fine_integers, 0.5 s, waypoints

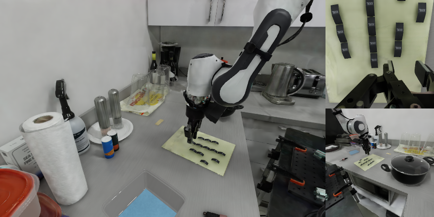R 497 153 68, 0 0 -100, -8 100 0, 38. Camera 259 645 495, 56 -69 -47, -77 -63 1
49718,15271,6765,-1220,31392,8,3817

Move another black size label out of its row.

48639,15042,1594,-1101,31401,33,3811
